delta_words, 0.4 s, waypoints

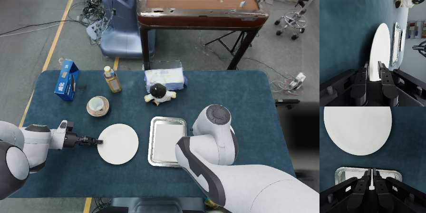R 167 785 173, 0 100 0, 1 0 -100, 5. L -310 870 176, 87 50 2, 50 -87 1, 20. Camera 905, 0 92 40, 100 0 0

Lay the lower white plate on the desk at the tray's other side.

R right 0 open 1 L left 6 down 8 near 2 tipleft 2 close 1
